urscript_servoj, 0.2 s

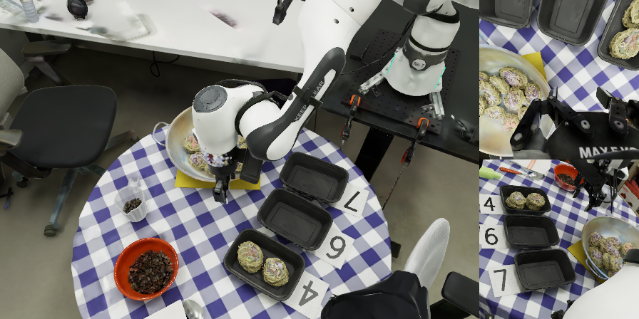R joints -20 55 -12 -85 16 135 37, 599 -333 129, -5 6 -100, 97 25 -3, 75. Camera 1042 -60 958, -53 -28 -80, -47 88 0
servoj([-0.3459, 0.9546, -0.2071, -1.4871, 0.2728, 2.3502, 0.6532])
rq_move(38)

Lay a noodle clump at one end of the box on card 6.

servoj([-0.4014, 0.8908, -0.1927, -1.5926, 0.2608, 2.3859, 0.5028])
rq_move(36)
